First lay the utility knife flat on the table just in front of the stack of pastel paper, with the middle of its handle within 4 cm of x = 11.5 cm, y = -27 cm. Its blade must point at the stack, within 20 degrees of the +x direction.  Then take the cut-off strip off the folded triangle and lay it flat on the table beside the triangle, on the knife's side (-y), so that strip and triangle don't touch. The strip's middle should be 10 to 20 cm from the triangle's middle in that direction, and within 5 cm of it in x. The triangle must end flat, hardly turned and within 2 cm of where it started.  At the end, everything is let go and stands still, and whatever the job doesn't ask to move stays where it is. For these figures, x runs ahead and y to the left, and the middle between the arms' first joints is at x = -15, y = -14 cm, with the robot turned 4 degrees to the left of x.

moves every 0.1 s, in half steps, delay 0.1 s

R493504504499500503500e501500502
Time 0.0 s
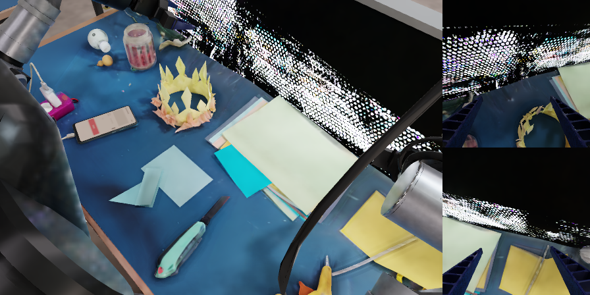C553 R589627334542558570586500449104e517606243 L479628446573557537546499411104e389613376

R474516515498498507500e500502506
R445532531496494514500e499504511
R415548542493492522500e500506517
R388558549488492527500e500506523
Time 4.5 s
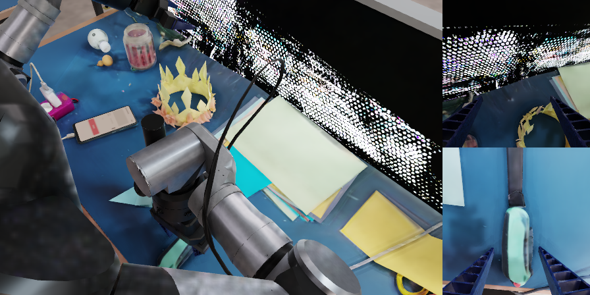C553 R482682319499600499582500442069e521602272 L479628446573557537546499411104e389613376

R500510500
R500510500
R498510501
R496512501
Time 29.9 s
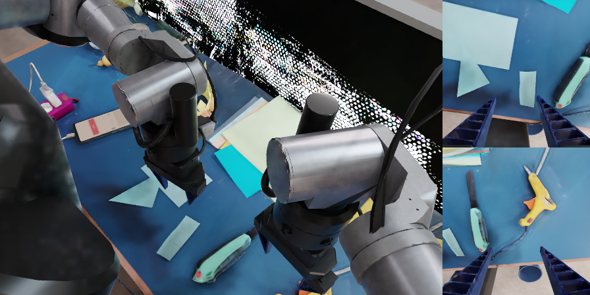C553 R527649297500600501565501424074e537566237 L479661337500600500582500443063e436583385

hold
hold
hold
hold
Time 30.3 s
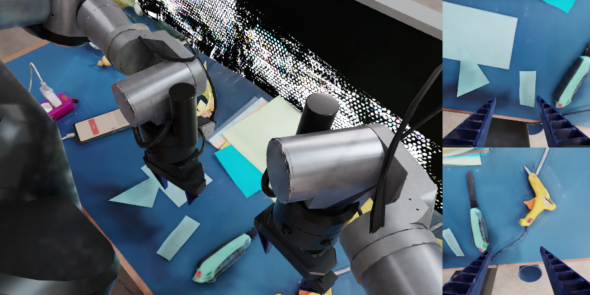C553 R527649297500600501565501424074e537566237 L479661337500600500582500443063e436583385

hold
hold
hold
hold
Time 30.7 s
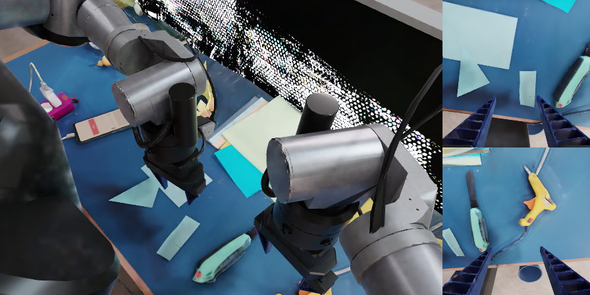C553 R527649297500600501565501424074e537566237 L479661337500600500582500443063e436583385

done
